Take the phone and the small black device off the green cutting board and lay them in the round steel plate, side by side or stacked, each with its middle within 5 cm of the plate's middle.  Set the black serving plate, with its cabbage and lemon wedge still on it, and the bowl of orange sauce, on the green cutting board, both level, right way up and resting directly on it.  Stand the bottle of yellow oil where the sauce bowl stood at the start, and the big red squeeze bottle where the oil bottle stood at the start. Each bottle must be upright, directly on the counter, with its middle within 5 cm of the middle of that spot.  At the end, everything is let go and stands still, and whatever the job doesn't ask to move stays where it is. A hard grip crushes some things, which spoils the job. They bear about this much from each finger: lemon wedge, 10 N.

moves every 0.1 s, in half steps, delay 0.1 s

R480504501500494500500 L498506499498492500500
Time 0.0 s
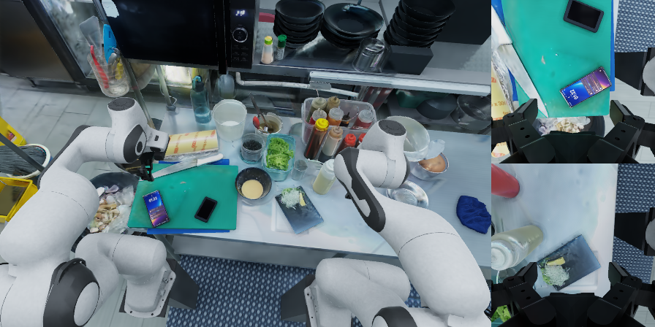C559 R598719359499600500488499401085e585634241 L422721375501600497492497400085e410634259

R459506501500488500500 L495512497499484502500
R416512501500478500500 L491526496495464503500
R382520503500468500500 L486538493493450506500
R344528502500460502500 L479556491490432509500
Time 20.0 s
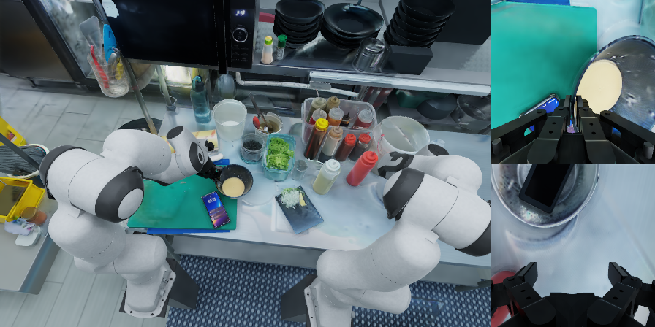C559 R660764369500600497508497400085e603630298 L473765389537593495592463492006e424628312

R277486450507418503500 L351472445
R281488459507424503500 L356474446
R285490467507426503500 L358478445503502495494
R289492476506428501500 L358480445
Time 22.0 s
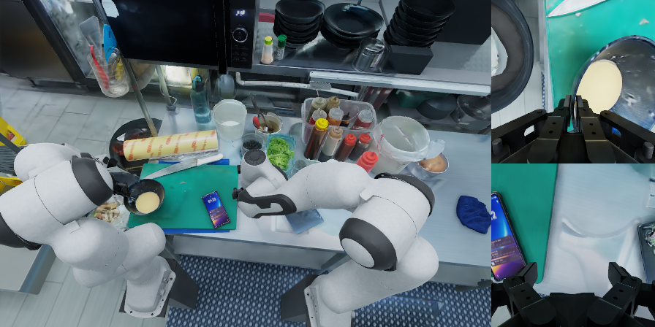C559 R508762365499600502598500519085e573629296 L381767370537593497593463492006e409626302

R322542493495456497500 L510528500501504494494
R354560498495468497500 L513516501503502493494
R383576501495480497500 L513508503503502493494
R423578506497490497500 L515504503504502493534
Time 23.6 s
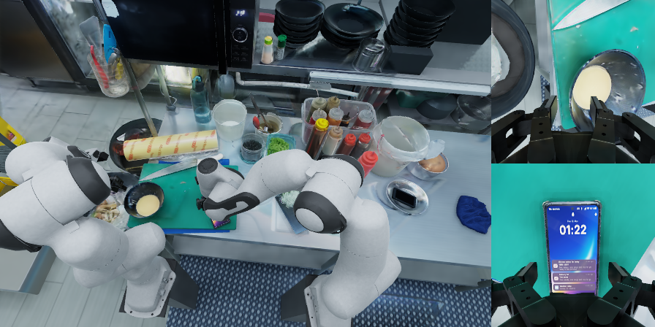C559 R474778364500600500591500541085e554644317 L376758373540592499591460489040e408626301

R503498497 L499486478493498504500
R505498497 L499486478493498504500
R505500495 L499486478495498503500
R505502495 L500486482
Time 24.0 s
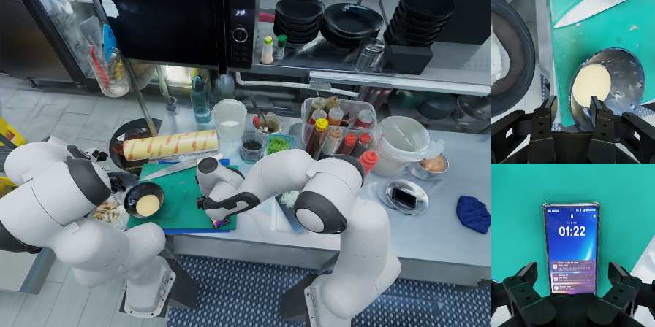C559 R474778365500600500591500541085e554644317 L376758373540592498591460489040e409626300

R505502495 L501486487
R503500497 L502492491
L504498493
L505504495
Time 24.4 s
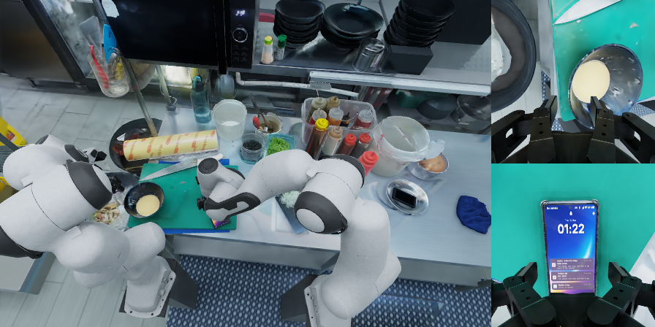C559 R474778364500600500591500541085e555644317 L375755371539592497592461491040e410626298

L503506497
L502506500
L499504502
L497502505
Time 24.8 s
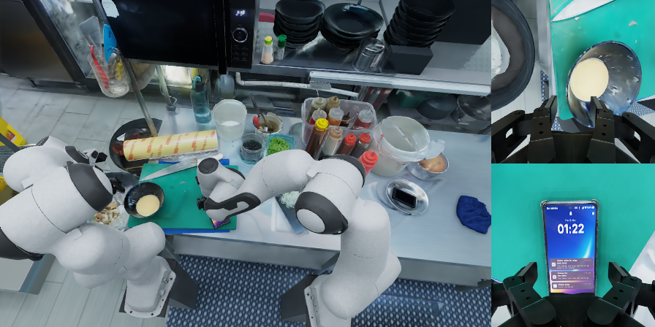C559 R474778364500600500591500541085e555644317 L376756370539592496592461491040e411625297

L497502505
L497502505
L497502505
L497502505
L499502502
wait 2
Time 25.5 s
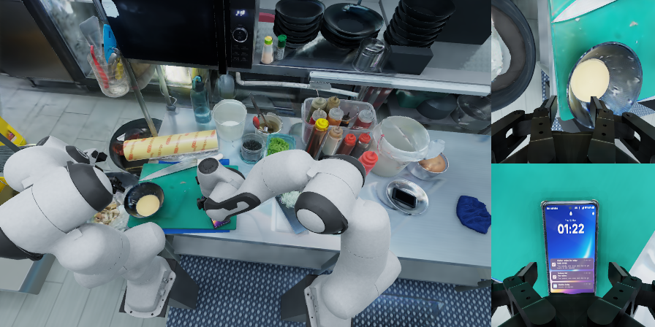C559 R474778364500600500591500541085e555644317 L376756370538592497592461490040e411625297

hold
R497512497500498500500
R496524493
R496534493
R495544495
R494546499
R492548502
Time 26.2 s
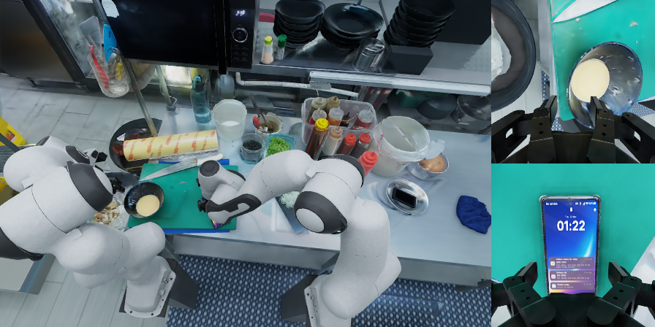C559 R475780363500600500591500542085e554645317 L376756370538592497592461490040e411625297

R493544506
R494538508
R494528508
R492520508
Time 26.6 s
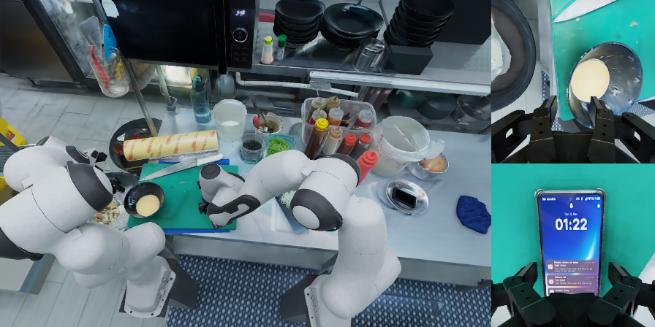C559 R475785362500600499591501542085e553647319 L376756370538592497592461490040e411625297

R490516509
R490512509
R490512509
R490512509
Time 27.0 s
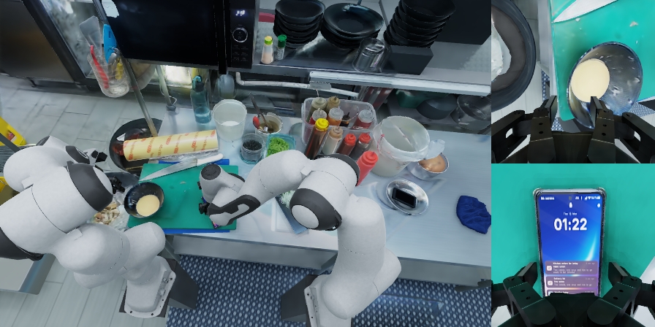C559 R475786362500600499591501542085e553647320 L376756370538592497592461490040e411625297

R490512509
R489510507
R491508504
R493504504
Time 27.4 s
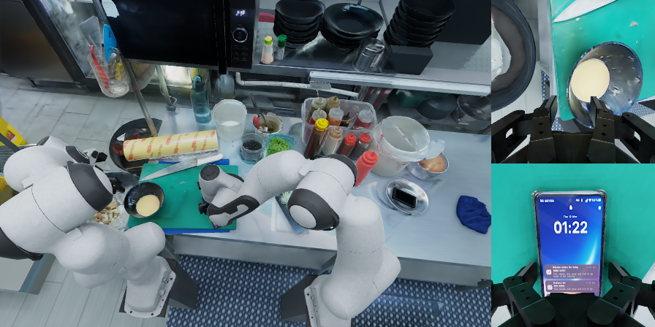C559 R475787363500600500591500542085e552648320 L376756370539592497592461491040e411625297

hold
hold
R504496501
R504496499
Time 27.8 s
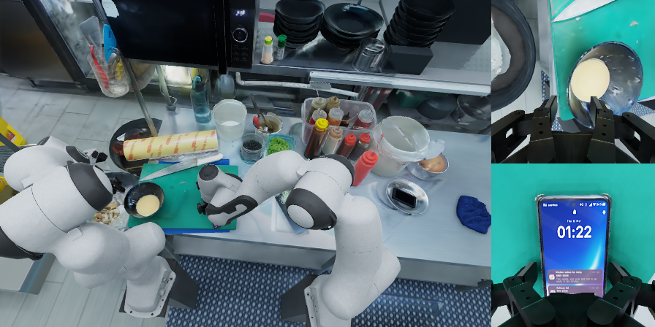C559 R474788363500600500591500541085e551649321 L376756370539592496592461491040e411626297

R506496499
R505496497
R505496497
R506496499
R505496497
R505496497500498500460
R505496497500498500460
R505496497500498500460
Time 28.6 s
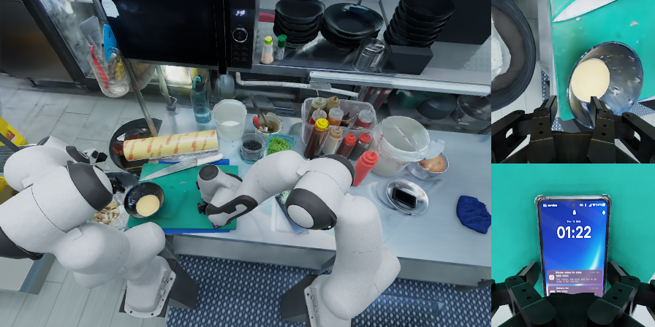C559 R474788364500600500591500542078e551649321 L376756370539592497592461491040e411626297

R505498497500498500460
R510468498500498500460
R516438498500498500460
R544410496500508500490 L517494512
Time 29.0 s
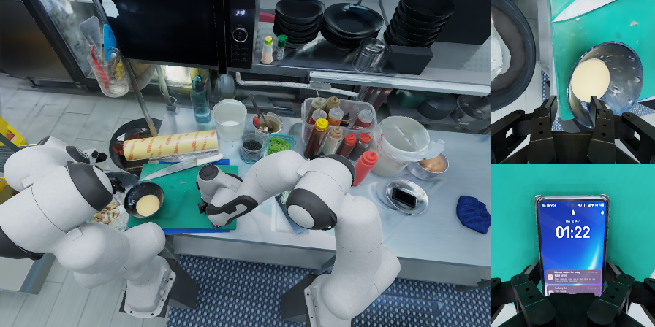C559 R474787363501600500591499542074e552648320 L376756370539592497592461490040e411626297

R571390496499516502490 L537486524
R621398490499534502490 L572474543
R663416484499548502490 L602464558
R692434479499558502490 L639458560
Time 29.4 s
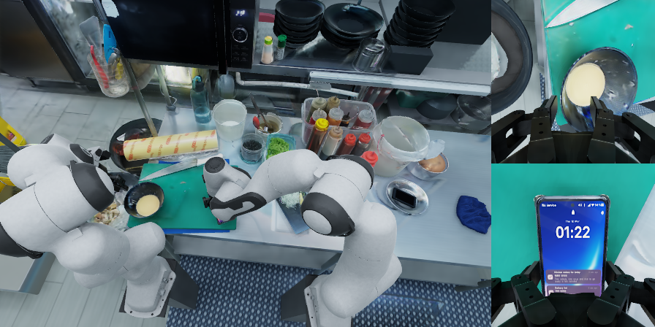C559 R483775365501600500595499533074e560640313 L380755374539592496591461489040e412625298

R704446477500564502490 L665452556498496500500
R703454479503566503490 L682462529499492496500
R697456480503566505490 L686472503501490494500
R693460481505564505490 L684490471500488492500
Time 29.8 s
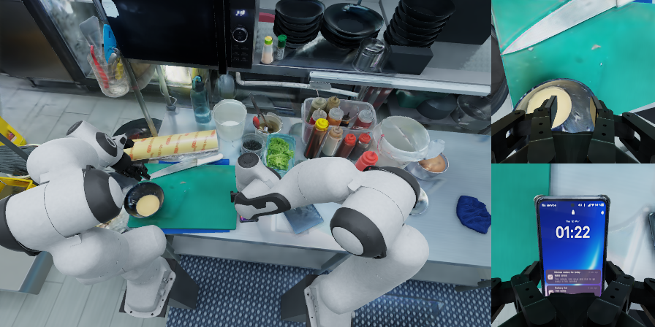C559 R513768363503600498600497503074e572630299 L404752384541591495590458489040e415625296

R689462484505564505490 L680502451500488492500
R690466486507566504490 L675508442500488492500
R688470487505570505490 L674510438500488492500
R687476485505572505490 L673510441503488493500
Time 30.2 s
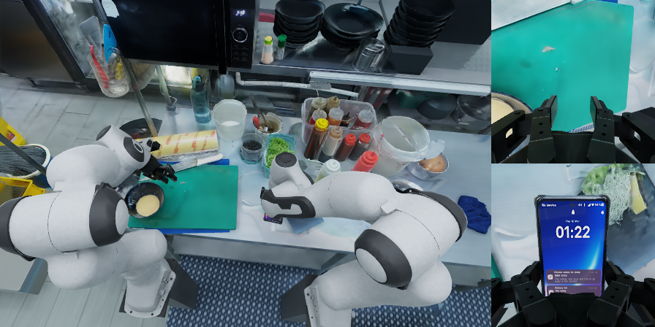C559 R543765361503600498596497472074e582626283 L432753381548588496587452493040e419626290

R686478485505572505490 L673510443503488493500
R686482485505570505490 L672512443501488494500
R686484485505568505490 L670512444500488492500
R688484487505566503490 L669512448500488492500
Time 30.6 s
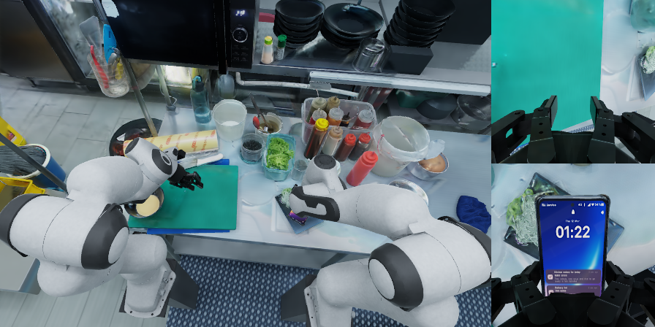C559 R572763358501600498580498440074e587626272 L460756375553585499584447496040e421626286

R690486488504566501490 L667516450498488490500
R691486490504566499490 L668522454496490491500
R692488494504568499490 L673526459494490491500
R693490498504570499490 L679532466493492489500
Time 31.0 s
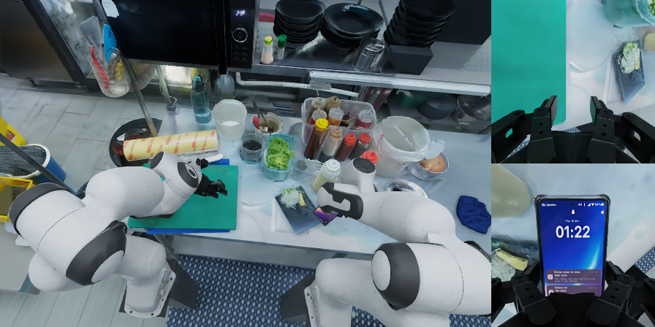C559 R601763356500600499556499417074e588626267 L485757367558581503581442499040e423626288

R694490506502572500490 L684538469493492489500
R700492521502572500490 L673548474495490489500
R704498530500572498490 L662558480495488489500
R709506543498570499490 L639562488498480490493
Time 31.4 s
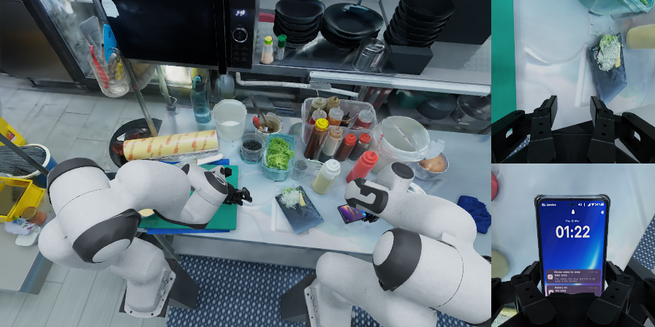C559 R628760353499600502523502403074e590626269 L510760360563577506577436504040e429627300

R655512539496548499490 L598552495497482495493
R655516548494546499490 L590554497498476499494
R658518559496552501490 L592556499499468496495
R678514573498564500490 L602562498503464495495
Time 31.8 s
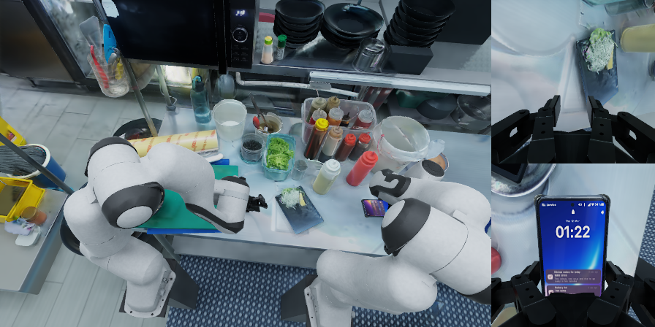C559 R652760355500600501496501400074e597626282 L526768357566574512573433513033e439632317

R695512586498568500490 L608568495503464495491e645554453
R701516594496568501490 L609574493503464495495e680566359
R678520602497548503490 L596560496505470495494e670566316
R654524605499528502490 L590542499506470490500e654568291
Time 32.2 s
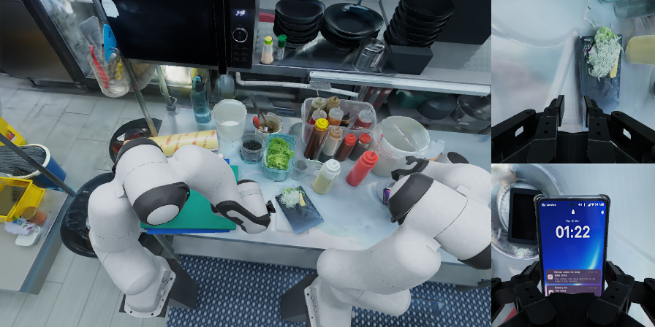C559 R677760364501600501465501407074e606630297 L536777355564574521570433524024e451638318

R615526594499512502490 L583516503507474488500e623558300
R584522579500506502490 L580494508509480486500e595550317
R550514556 L575478511509486486500e567538351
R528508541 L564470512507492486500e541528388
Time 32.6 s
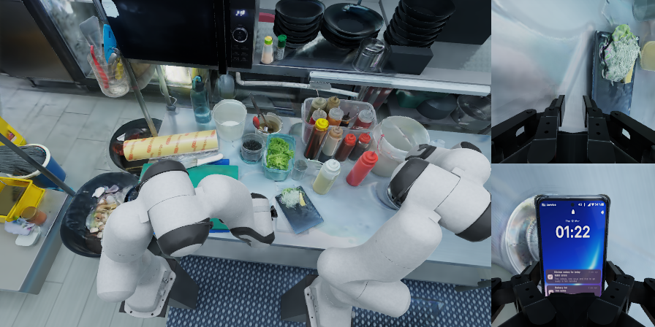C559 R693763374502600498457499410074e614637311 L539785354561575526569434530022e465643304

R515502527 L549472509505496488500
R509498522505500505490 L531480509502498491500
R507498521505500505490 L520482514500498492500
R507498521505500503490 L516482515498496492500
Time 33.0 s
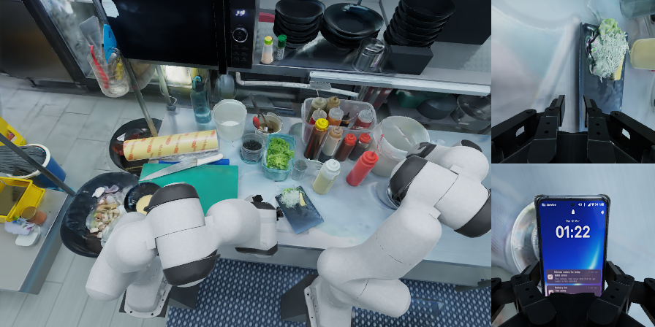C559 R695764376501600498456499410074e616639313 L544783354562573530567432528022e470647292

R508500519 L519482510498498492500
R507504513 L517484502496498493500
R506506507 L513490495
R502506501 L506496492
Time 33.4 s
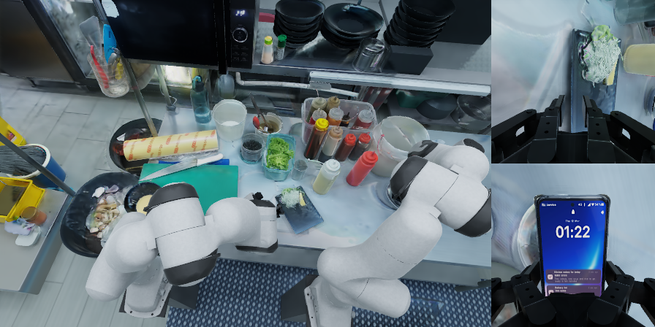C559 R696763378500600500456500410074e617639314 L546781357563571531564429530022e470647293

L502498491
L499500496
R498496500
R498496500 L495500503
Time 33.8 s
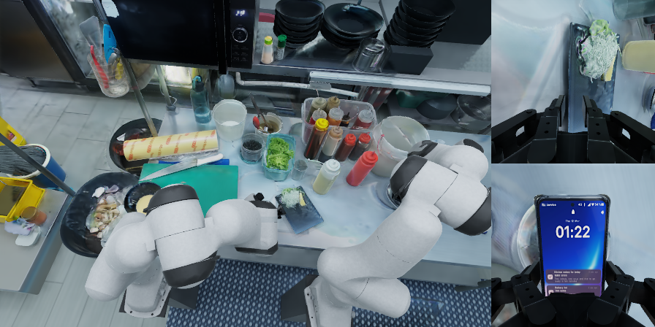C559 R696764378500600500457500410074e617640315 L547781355564571530564429530022e469647292

R498496499 L495500503
R498496499 L496502501
R498496499 L496502499
R498496499 L496502499
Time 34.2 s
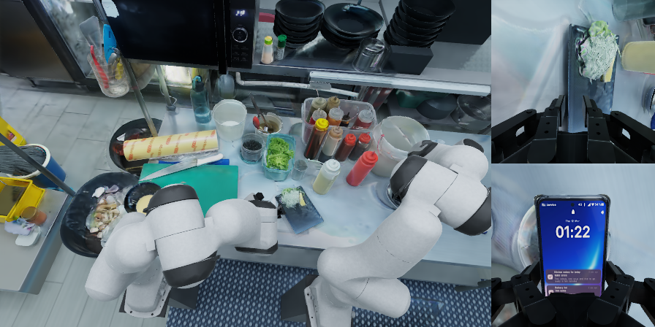C559 R696764378500600500457500410074e617640315 L547781356564571530564429530022e469647292

R498496499 L496502499
R498496499
R498496499
R498496499
R498496499
hold
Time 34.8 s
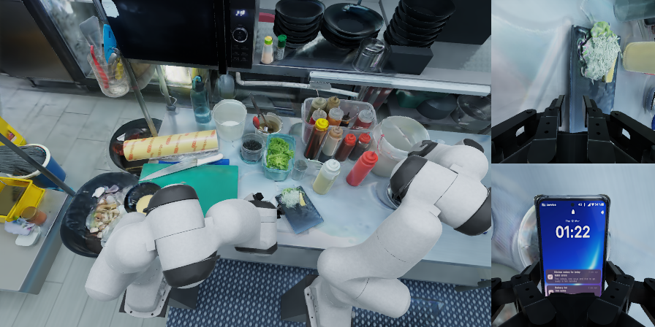C559 R696764378500600500457500410074e617640315 L546781356564571530564429530022e469647292

hold
R497500497
R497502497
R497502497
R503520503 L496504501500504500500
R507540511 L491510504500508500500
R512560516 L497518507500506500500
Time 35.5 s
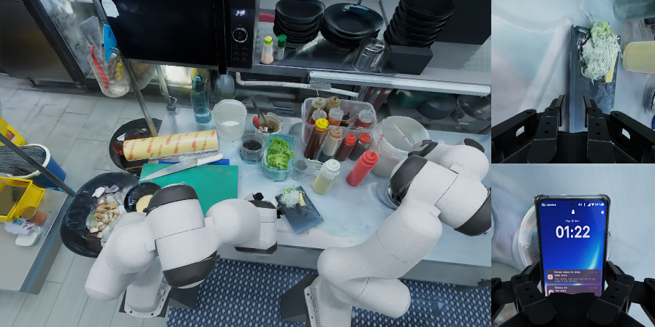C559 R696763378500600500457500410074e617640315 L546781356564571530564429530022e470647292

R518578523 L506524507e524524480
R524586523 L514526507e530532470
R528586524 L520528506
R530578524 L523528509
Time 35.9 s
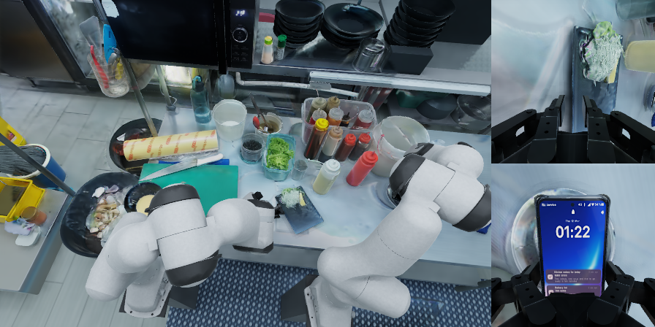C559 R695771379499600499457499410074e619643318 L546783356565570528564429530022e471648292

R530570524 L527522512
R527558520 L530516515e534542463
R523548519 L530514515e532540460
R521540518 L530512513
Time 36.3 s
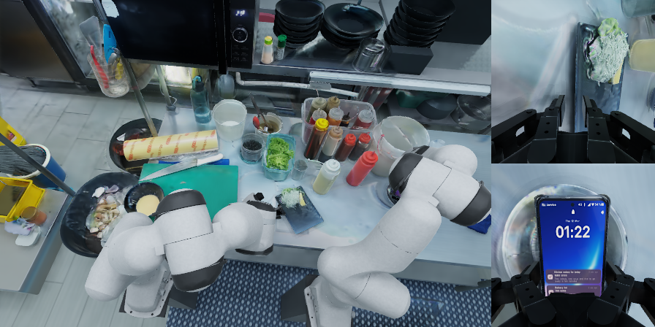C559 R696780380499600499457499410074e622647322 L548786357565571527564429530022e474651290

R520536516 L529512512505502503500
R520530516 L527510512505502503500
R520524514 L526506514e523534466
R520520514 L522504513e519530467
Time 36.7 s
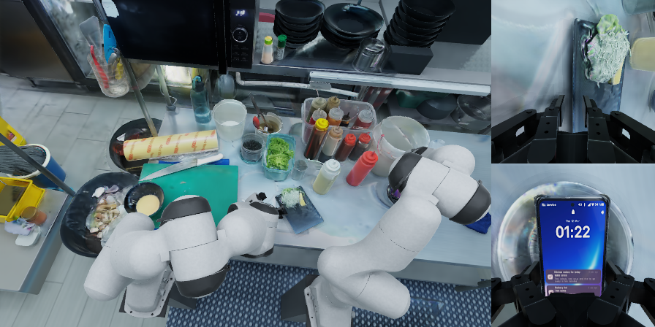C559 R697783380499600499457499410074e623649324 L550787358565571527565430530022e476654288

R518518514 L517504512
R518516514 L514504507
R518516514 L514504507
R517516512 L514500507
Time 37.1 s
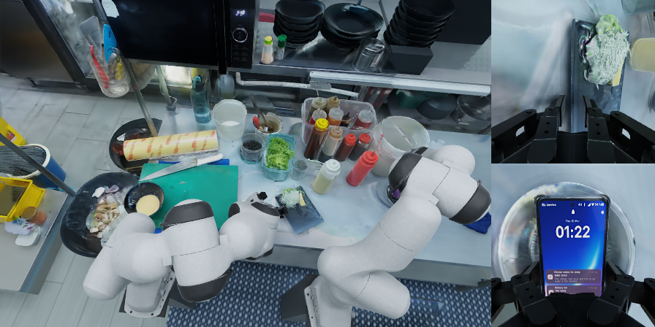C559 R697783381500600499457499410074e624650324 L551787358565571527565430530022e477655286

R512514509 L514500509
R507508504 L512500507
L507504504
L502504501
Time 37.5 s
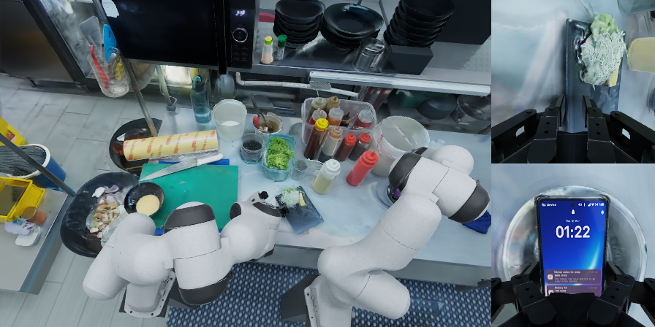C559 R699785382500600500457500410074e625652325 L553787359565571527565429528022e478656284

R496498499
R495498497
R495498497 L496496501
R495498497 L496496501
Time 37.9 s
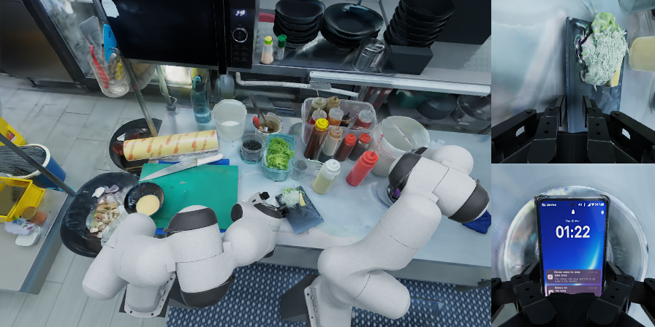C559 R700785382500600500457500410074e625652325 L553788359565571528565430528022e479658283

R495498497 L498496500
R495498497 L498496499
R495498497 L498496499
R495498497 L500496498
R495498497 L500496498
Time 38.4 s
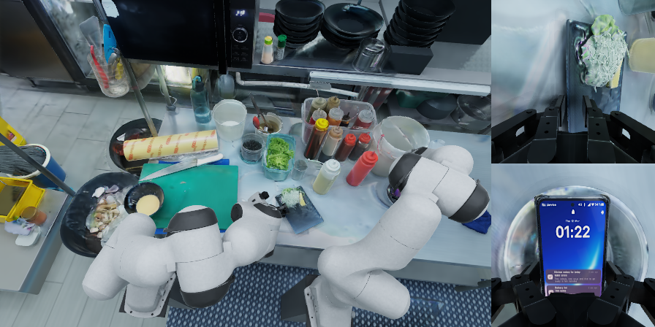C559 R700785382500600500457500410074e625652325 L553788359564571528565430528022e479658283

R495498497 L500496498
R495498497500500502514 L503496497
R495498497500500502510 L506496499
R495498497500500502510 L508496500
R497498497498500500505 L509498502e503508487
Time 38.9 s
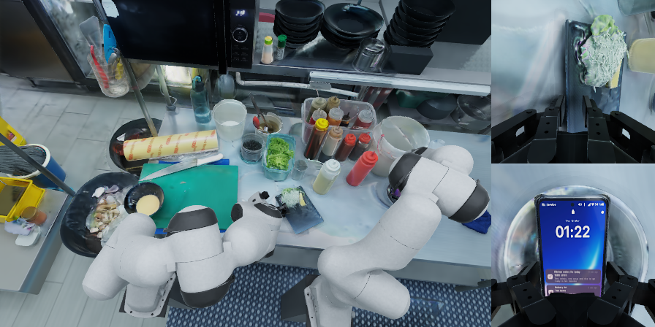C559 R699785383500600500457500410082e625652325 L553788360564571528565430528022e479658283

R494476493 L506500501e504510483
R494454491 L504502501
R485424489 L502504501502500500478
R476400487 L500508502502500500478
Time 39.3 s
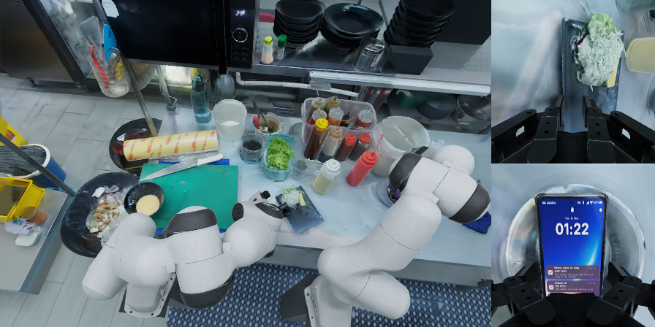C559 R699783383499600501457500410084e624650324 L554787359565571528565430529021e478658283

R448384490 L499508504502500500480
R422376494 L499508504502500500494e510522471
R393372499495502497500 L499508504502500500495e509522469
R377372502495504497500 L499508502502502500495
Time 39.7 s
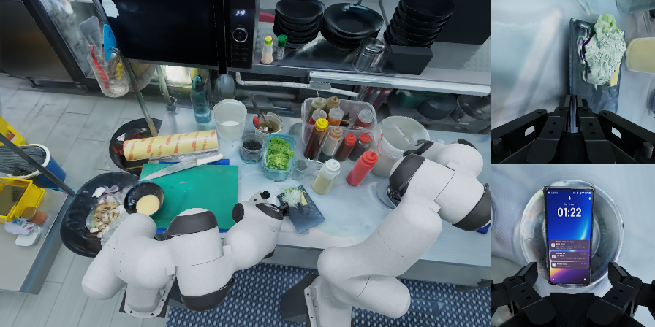C559 R692766383498600502458501409084e617641316 L554787359565571528565430529005e479659281

R371372504495504495500 L498498500
R375372501495504495500 L498488499
R375376501495504495500 L498476499
R377380502497504495500 L497466497e481476496
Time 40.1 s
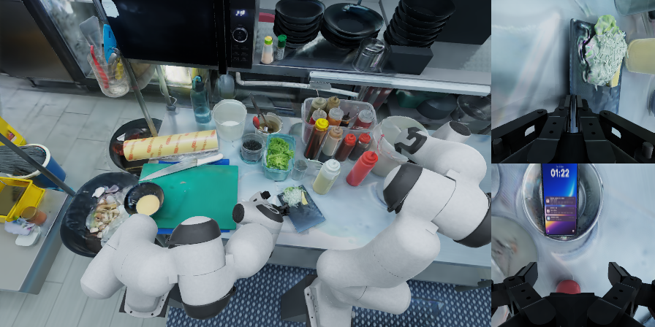C559 R672747386497600501458500409084e606632303 L554787360565571529565429528005e480661278

R371390504497504495500 L497460495e479472497
R368398506497504495500 L496456493
R358416507496504493500 L496466491
R354430510496506493500 L493474489
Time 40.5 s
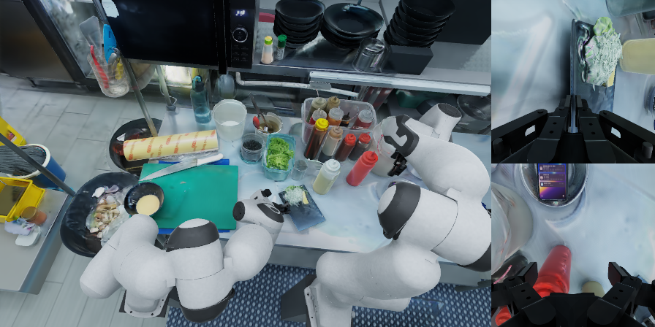C559 R651729389496600502459500409084e597627290 L555784361565571529565429527005e479661276

R348456509496506493500 L491478490
R344476510496506493500 L491480490
R348492511496506493500 L491480490
R351502513496506493500 L491480490e484478502
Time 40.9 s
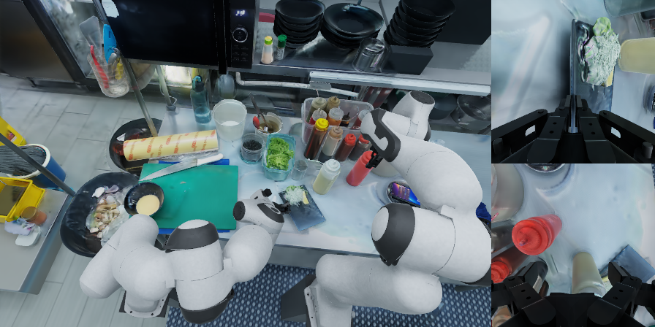C559 R626722392497600501459500409084e592626282 L555784361565570529565429527004e479660276

R369510510498506492500 L491480490e484480500
R385514511499506494500 L494482491
R418516511499506496500 L498484492
R445514511501506498500 L503490495
